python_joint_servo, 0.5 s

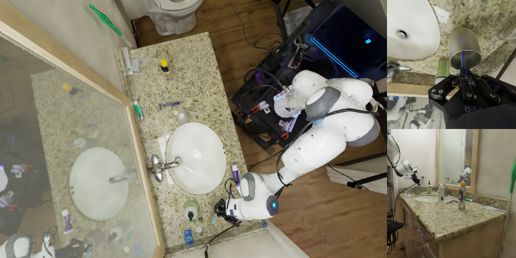R joints 11 23 -7 -113 -39 168 53, 733 72 130, 58 -12 -81, 21 98 1, 12. Camera 587 -242 1128, -7 -7 -100, -69 73 0
arm.servo_j([0.186, 0.407, -0.116, -1.977, -0.680, 2.939, 0.919])
arm.gripper.move(0.012)

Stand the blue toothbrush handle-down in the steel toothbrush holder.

arm.servo_j([0.185, 0.408, -0.115, -1.970, -0.678, 2.934, 0.916])
arm.gripper.move(0.000)
